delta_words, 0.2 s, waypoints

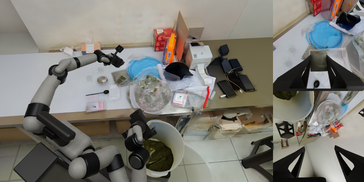R 54 753 367, 44 61 66, -58 -37 72, 89. L -117 904 912, 48 72 51, 72 0 -69, 43. Camera 1140, 0 81 58, 100 0 0

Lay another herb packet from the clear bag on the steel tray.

L left 13 down 30 away 13 ccw 2 close 20
